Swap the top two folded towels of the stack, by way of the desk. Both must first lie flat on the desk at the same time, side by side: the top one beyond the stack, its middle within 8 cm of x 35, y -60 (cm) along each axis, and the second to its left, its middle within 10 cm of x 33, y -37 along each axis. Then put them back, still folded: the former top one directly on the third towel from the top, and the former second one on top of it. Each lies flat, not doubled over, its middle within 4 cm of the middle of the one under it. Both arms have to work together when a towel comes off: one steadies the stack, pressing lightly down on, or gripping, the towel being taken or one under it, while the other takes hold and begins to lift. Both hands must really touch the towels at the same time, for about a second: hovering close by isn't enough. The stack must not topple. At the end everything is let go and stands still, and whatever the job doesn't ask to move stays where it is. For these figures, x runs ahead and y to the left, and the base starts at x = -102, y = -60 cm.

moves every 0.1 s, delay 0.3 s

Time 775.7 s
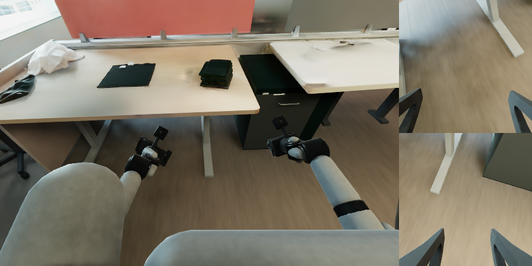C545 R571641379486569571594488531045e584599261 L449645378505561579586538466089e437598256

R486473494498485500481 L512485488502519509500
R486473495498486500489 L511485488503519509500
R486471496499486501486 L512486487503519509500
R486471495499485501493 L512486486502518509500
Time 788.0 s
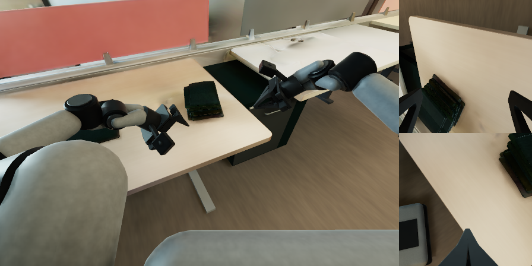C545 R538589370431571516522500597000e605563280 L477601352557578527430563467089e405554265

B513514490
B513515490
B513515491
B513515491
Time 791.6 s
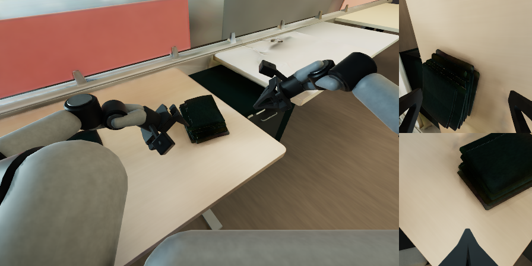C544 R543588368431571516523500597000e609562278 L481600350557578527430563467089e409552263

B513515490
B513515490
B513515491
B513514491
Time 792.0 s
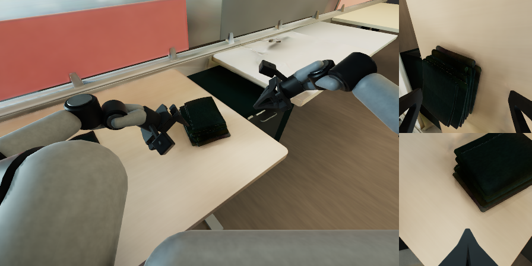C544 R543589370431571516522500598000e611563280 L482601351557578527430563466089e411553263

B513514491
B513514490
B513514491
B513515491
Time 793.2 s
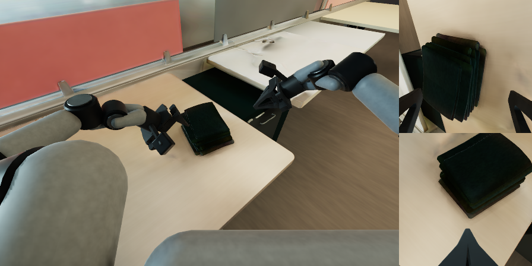C544 R543587369432571518524500597000e608562278 L482599352557578526429563468089e408552266

B513515491
B513515491
B513515490
B513514490
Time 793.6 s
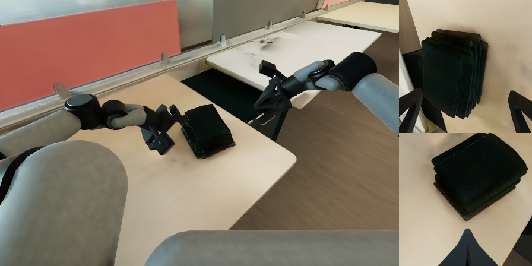C544 R543588369431571517523500597000e609563278 L482600351557578527430563467089e409553264

B512514490
B512514491
B512514491
B513515491
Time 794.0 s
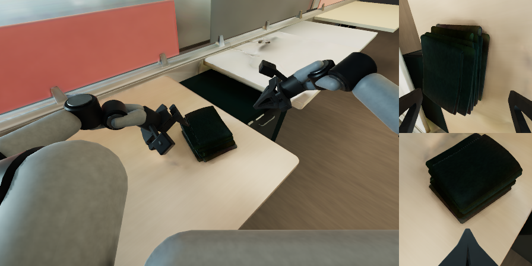C544 R543589374431571516523500597000e610564284 L482602356557578527430563467089e410554269

B513515491
B513515491
B513515491
B513514491
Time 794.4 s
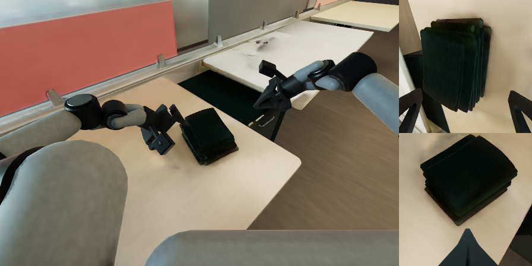C544 R544589367431571517523500597000e610563277 L482601349557578527430563467089e410553262

B513514490
B513514490
B513514490
B513515491
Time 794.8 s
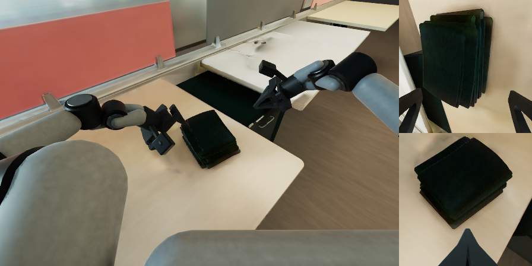C545 R540587372431571516522500597000e607562282 L479599353557578527430563466089e407552266

B513515491
B509511494
B506507496
hold
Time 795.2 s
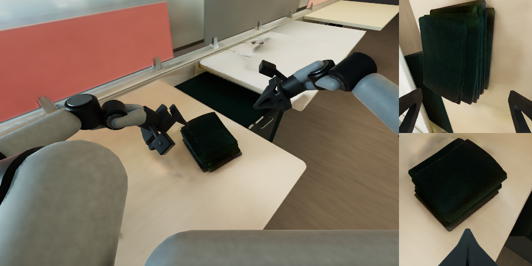C544 R545590370431571516522500598000e612564280 L483602351557578527430563466089e413555263

hold
hold
hold
hold
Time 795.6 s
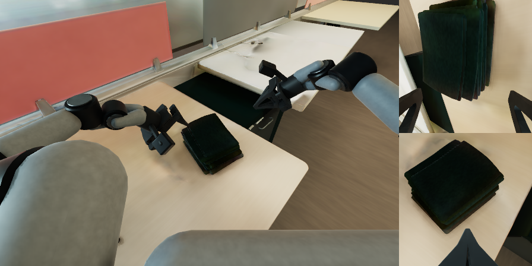C545 R543587368431571516522500597000e610562278 L482599350557578527430563467089e410552262

R493504502 L504505503500499500477
R485509504 L508511507500499500477
R480512505 L511515508500499499464
R481509507 L510515510500498499478
R483508508 L510513510500498500476
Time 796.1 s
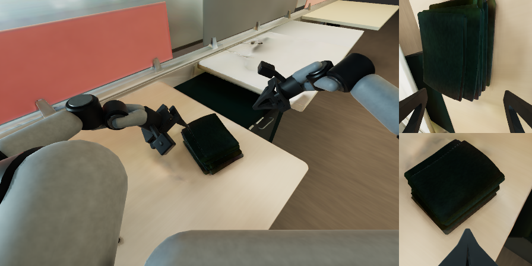C545 R541589368431571515522500598000e609562279 L483600350557578527430563467072e411554263

R482509508 L510515510499498500489
R482510508 L510514510500498500494
R482510507 L510513511
R483510507 L511514509
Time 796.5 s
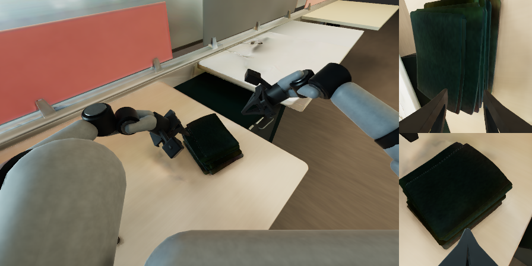C545 R533594369431570515521501598000e605566282 L487607353557578527430563466033e414562265

R484512507 L511514508499498499500
R486513507 L514508508
R487515506 L515503509
R489517505 L516498510
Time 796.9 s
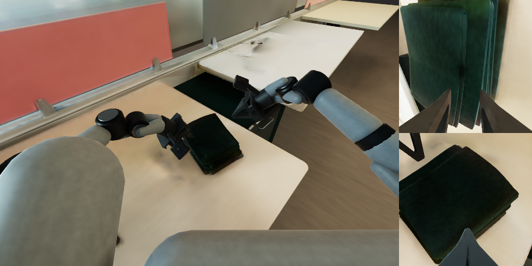C545 R526600371431570515521501598000e600569284 L491613356556578528431563465029e418569268

R491518504502501500500 L515498510
R495513502 L510499507
R496511502 L502500503
R497510503 L497500500
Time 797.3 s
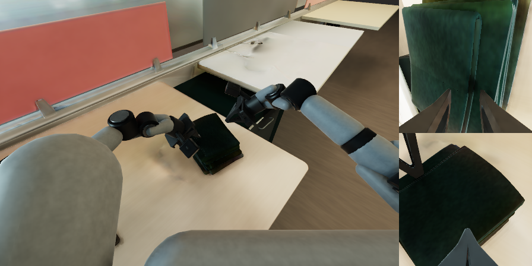C545 R522606373431571516522500598000e596572286 L497614359557577528431563464029e422573270

R496511502 L495501500
R497510501 L496500500
R499508502 L497502500
R500507502 L498504500
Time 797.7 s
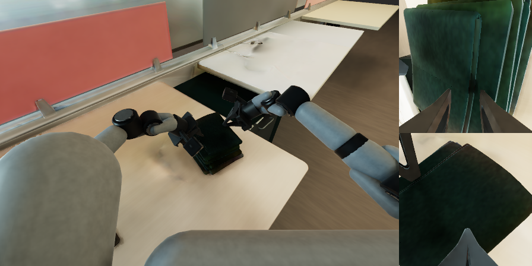C545 R520611373431571516522499597000e595574286 L498614360557577528431563464029e424574272

R500507502 L499505500
R500508501 L498506500
R500506501 L498505501
R500504501 L499503500
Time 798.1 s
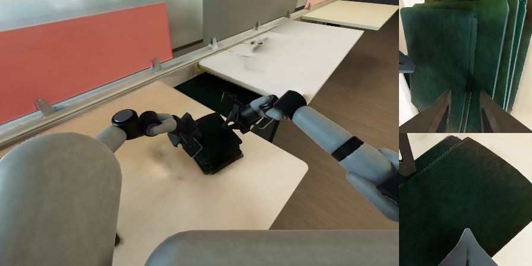C545 R520615373431570516522499597000e594575286 L498615360556578528431563464029e423573271

R500503500
R500502500
hold
hold
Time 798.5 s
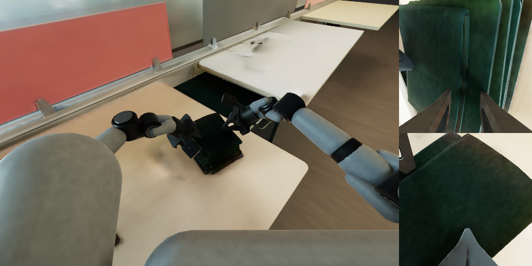C545 R520616374431570517523499597000e593576285 L497616360556578529431563463029e423574271

hold
hold
hold
hold
L501502501
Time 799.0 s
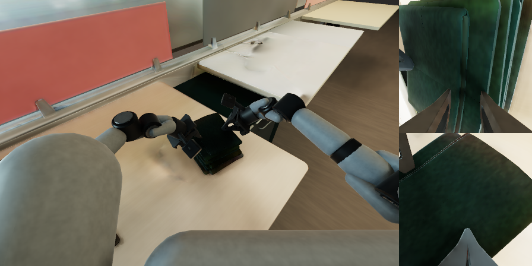C545 R520616374431570517523499597000e593576285 L497616360556578529432563463029e423574271

L501505502
L501505501500500500486
L502504500500500500486
L501503499500500500476
L500503498500500500485
L500501498500500499489
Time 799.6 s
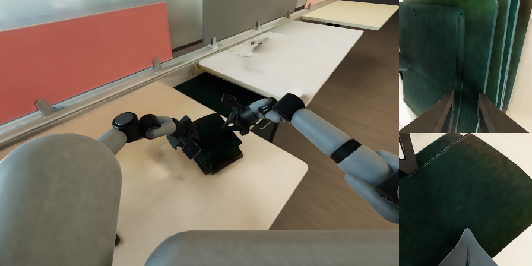C545 R520616374431570517523499597000e593576285 L496618360556578529431563464020e424575271

L500500498500500500490
L501500498500500500490
hold
L501497499
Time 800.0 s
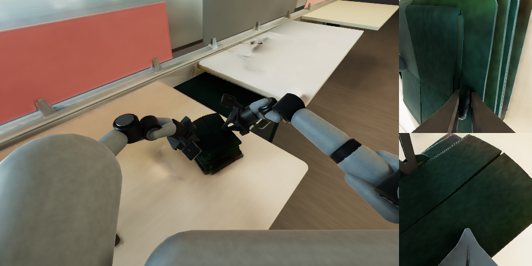C545 R519616374431570517523499597000e593576285 L497619360556578530431563464011e424575271

L501494499
R500499500 L501492499
R500497500 L501491499
R500496500 L501489499
R501495501 L501488499
R509483499 L502484501
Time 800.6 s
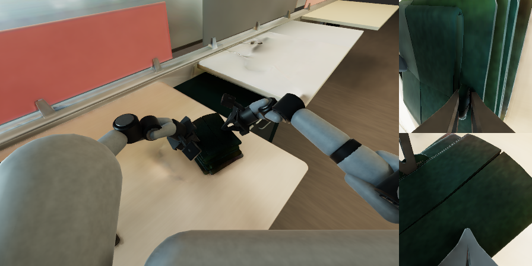C545 R519616374431570517523499597000e593576285 L497619360555578530431563464011e424575271

R518472497 L504480502
R519472497 L504481503
R524467499 L504477505
R525460494 L505472507
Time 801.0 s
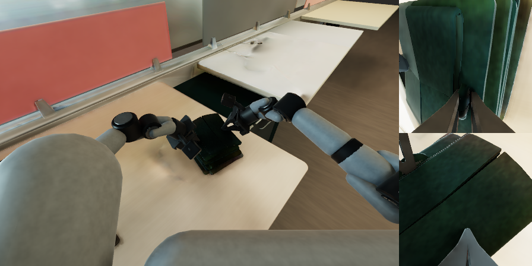C545 R520614372430570516522500597000e595575285 L497616359556578528431562463011e423574271

R531456493 L508466508
R532459491 L510466508
R531462487 L511468507
R531462486 L514468507
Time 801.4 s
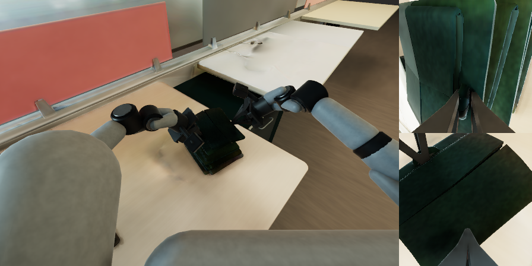C545 R529603370430570516523500597000e602570282 L499609360556578528431562463011e423571273

R520479491 L512474505
R508492496 L510482502
R499498497 L507488501
R498496499 L507489501
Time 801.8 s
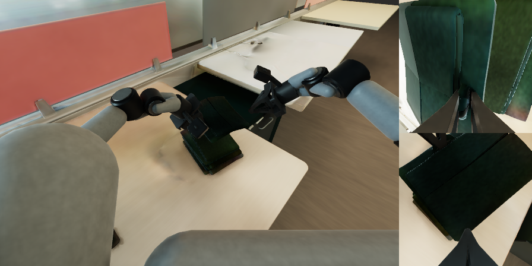C545 R540589366431570518523499597000e610564277 L502598363555578530431562464011e423568276

R498495499 L506489501
R499495499 L505490501
R499495500 L505490501
R499496500 L505492500
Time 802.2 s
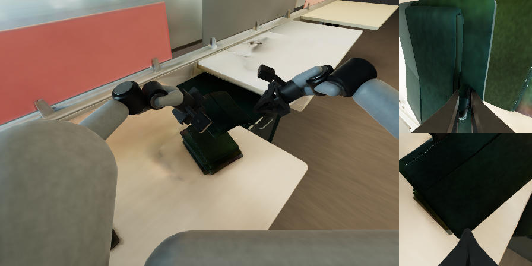C545 R542589365431571517524499597000e611563276 L504594364555578530431563464011e424567278

R500497501 L504495500
R500497501 L503497499
R500498501 L503497499
L502497499
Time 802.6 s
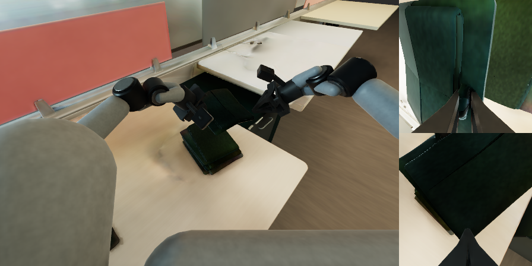C545 R541589365431571517523499597000e611563276 L505592365555578530431563464011e424566279

L502497499
L502497499
L501497500
L501498500
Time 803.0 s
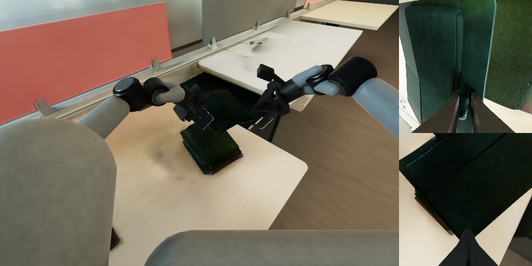C545 R541588365431571517523499597000e611563276 L505592364555578530431563464011e424567279

hold
hold
hold
hold
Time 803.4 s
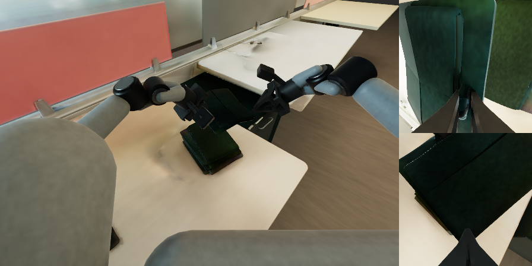C545 R541588365431571517523499597000e611562276 L505592364555578529431563464011e424566279

L488499509500498500490
L476499518500495499490
L467500524500494500490
L466499524501494500490
L466498523501494500490
L466497523501494500490
L467498523501494500490
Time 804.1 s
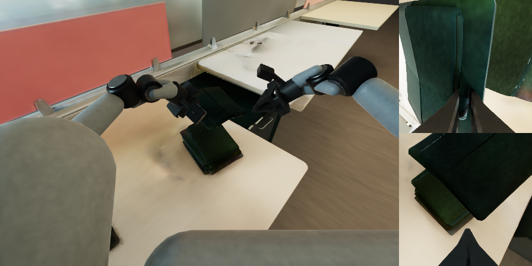C545 R541588365431571517523499597000e611562276 L498592370554578532434563459011e424565280

L467499524501494500490
L468499524501494500490
L469501524501494499490
L469503524501494499490
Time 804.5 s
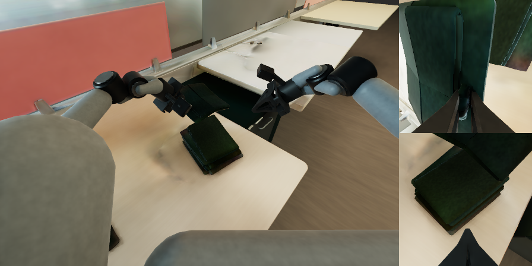C545 R541588365431571517523499597000e611562276 L485593379551579536437562453011e424563281

L469505523501494500490
L472510521502494500490
L474514520502494500490
L475518518501495500490
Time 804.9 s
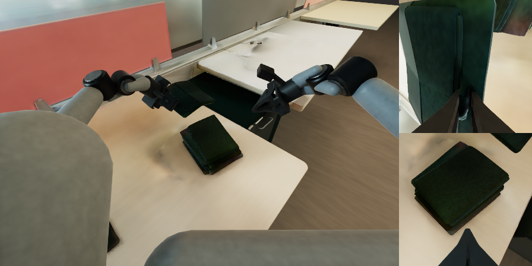C545 R541588365431571517523499597000e611562276 L473595387548579539441562448011e426562284

L477522516500495500490
L479522517501494499490
L481523515501494499490
L485524503501497499490
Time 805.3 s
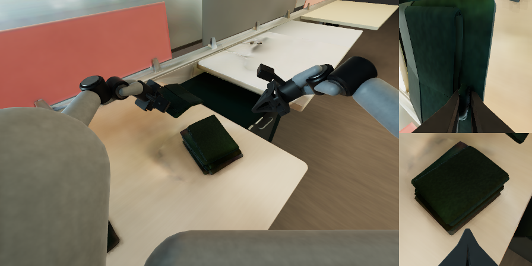C545 R541588365431571517523499597000e611562276 L463603394544579543445562443011e430563288

L488523492
L484522484
L478525478
L476523477
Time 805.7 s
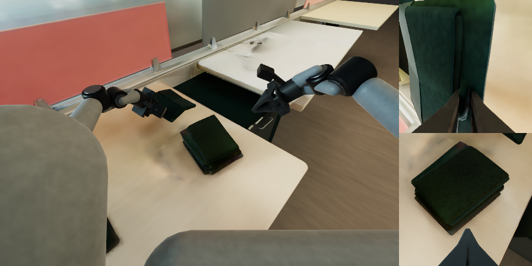C545 R541588365431571517523499597000e611562276 L457612398542578547449563441011e433565290

L477521478
L481521480
L483520484
L489513490
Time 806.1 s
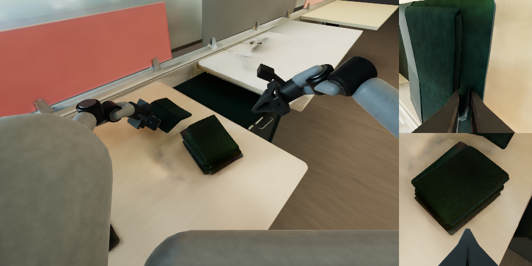C545 R541588365431571517523499597000e611562276 L452621391543578547450563441011e430569285

L492510493
L491510494
L490510494
L491510494
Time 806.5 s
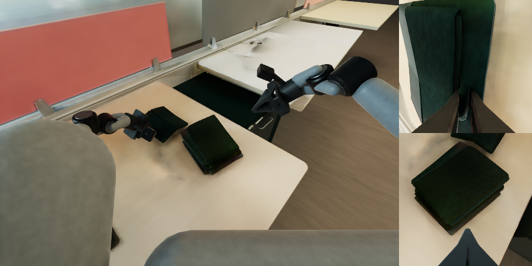C545 R541588365431571517523499597000e611562276 L448628386543578546449563441011e428571281

L493508496
L494507497
L495508497
L497504498
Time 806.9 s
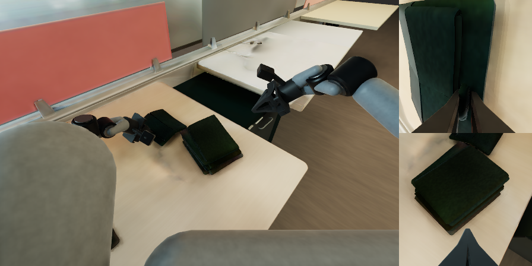C545 R541588365431571517523499597000e611562276 L446631385542578547449563441011e428572280

L497501498500500500514
L497498499500500500505
L497497499500500500518
L498496500500500500513
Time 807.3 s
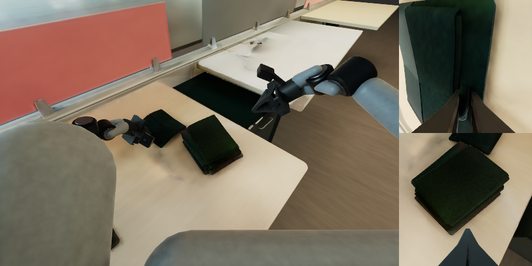C545 R541588365431571517523499597000e611562276 L446633384542578547449563441011e429572281

L498497500500500500509
L497498499
L496499499
L497499499
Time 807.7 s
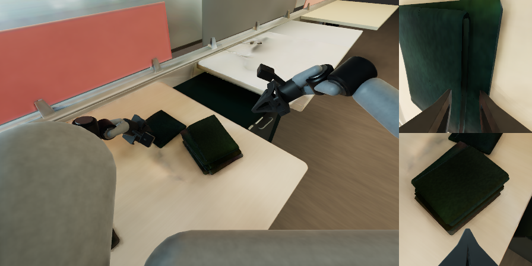C545 R541588365431571517523499597000e611562276 L446632384542578547449563441029e429572280

L496500499
L495500498
L496500499
L497500499
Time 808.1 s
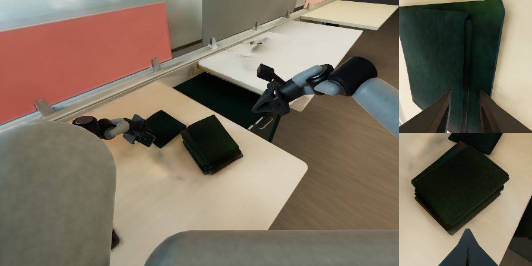C545 R541588365431571517523499597000e611562276 L446632384543578547449563442029e428572280

hold
hold
L496494495
L493488491
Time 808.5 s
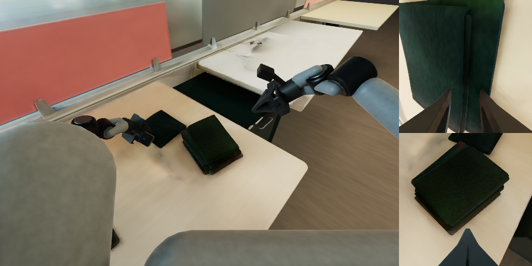C545 R541588365431571517523499597000e611562276 L446632385542578547449563442029e428572280

L489484489
L488484490
L493471487500500501500
L499458483500502501500
L510455479500506501500
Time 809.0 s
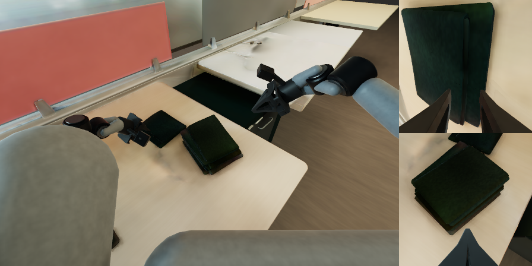C545 R541588365431571517523499597000e611562276 L444627381543577546449563442029e424570276

L515460478500508502500
L525479477499508501500
L528492479499506501500
L528498482499505500500
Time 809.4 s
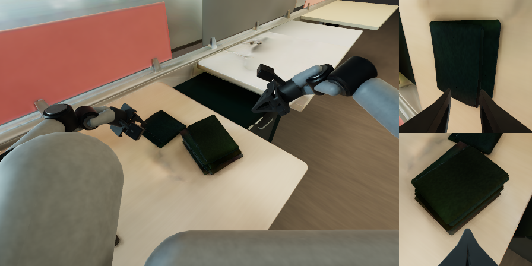C545 R541588365431571517523499597000e611562276 L446611374546577544445564446029e416563269

L530499483499506500500
L531499484499506500500
L532500483499506500500
L533503481499506500500
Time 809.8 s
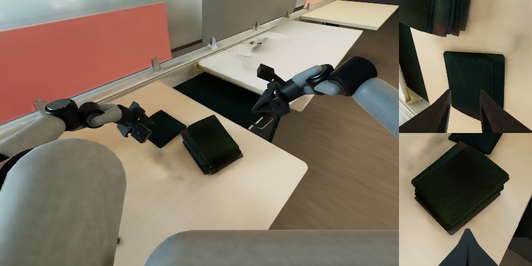C545 R541588365431571517523499597000e611562276 L457606366549578539439563452029e413559264

L532504481499506500500
L529503482499505500500
L517503489
L513503490499502500500
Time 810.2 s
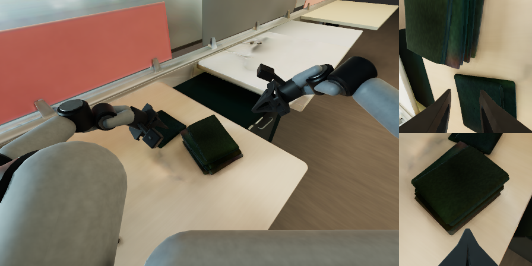C545 R541588365431571517523499597000e611562276 L470605360553577535435563458029e412558263

L513503490499503501500
L515502489499503501500
L512502492500502500500
L510502494
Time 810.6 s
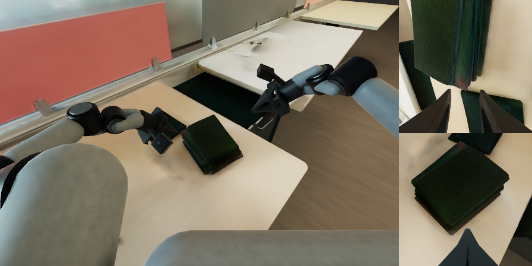C545 R541588365431571517523499597000e611562276 L477606355555577532433563461029e412559262

L508502494499501500500
L508501494
L507501495500502500500
L508501495
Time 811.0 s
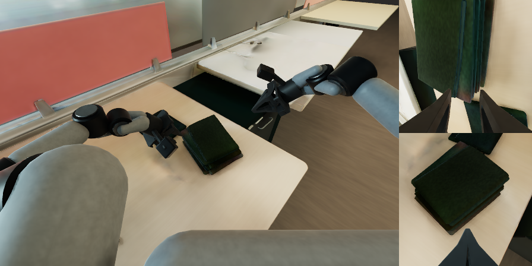C545 R541588365431571517523499597000e611562276 L482606352556578530432563463029e412559262

L507501495
L506501496
L503501499
L501502499
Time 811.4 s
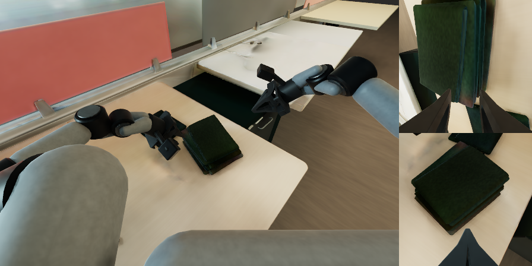C545 R541588365431571517523499597000e611562276 L484606351556578529431563464029e412560262

hold
hold
hold
hold
hold
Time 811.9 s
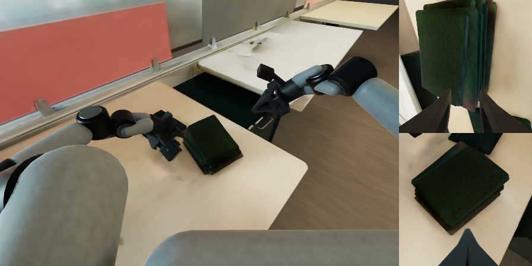C545 R541588365431571517523499597000e611562276 L485606350556577529431563465029e412560261

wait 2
R492507505 L506507506499499500500
R483515510 L511515511500497500500
R476519512 L515517515500496499500
R476517514 L514516516500496499500
